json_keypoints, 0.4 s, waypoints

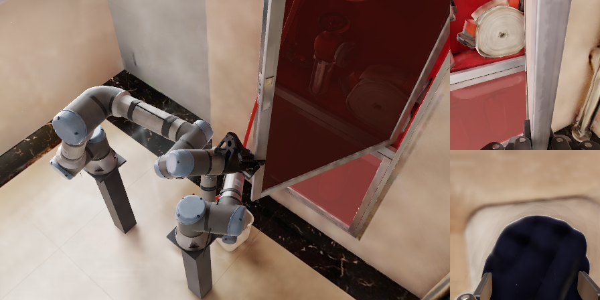R 331 -215 36, 3 11 -99, 97 -26 0, 87. L 158 -475 1137, 79 -38 -47, -43 -90 -1, 15. Camera -538 -906 2253, 47 39 -79, 64 -77 0
{"right": {"points": [327.0, -228.2, 155.5, 279.1, -200.7, 36.3, 382.4, -228.4, 36.4]}, "left": {"points": [63.1, -429.1, 1194.0, 150.9, -490.4, 1137.1, 166.0, -459.1, 1137.3]}}

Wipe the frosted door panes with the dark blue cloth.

{"right": {"points": [325.3, -229.1, 147.2, 277.2, -201.8, 28.0, 380.6, -229.5, 28.0]}, "left": {"points": [63.2, -429.7, 1193.6, 153.1, -487.5, 1137.4, 164.8, -462.8, 1137.4]}}
